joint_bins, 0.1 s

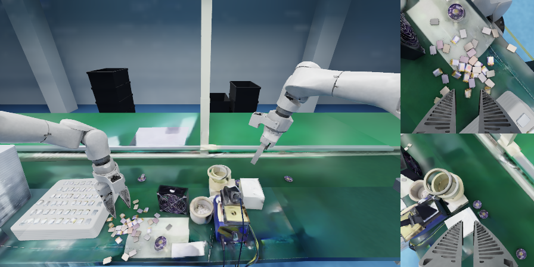R joints 26 -48 -95 -84 43 -65 54, 470 -220 218, 15 22 -96, 82 -57 0, 23. L joints -31 56 135 -74 -8 -29 -56, 342 363 50, -7 -10 -99, -77 63 0, 52. Base. Camera -123 27 652, 89 0 -46, 0 -100 0

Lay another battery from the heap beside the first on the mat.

128 128 128 128 128 128 128 50 129 127 128 130 128 126 128 114 128 128 128
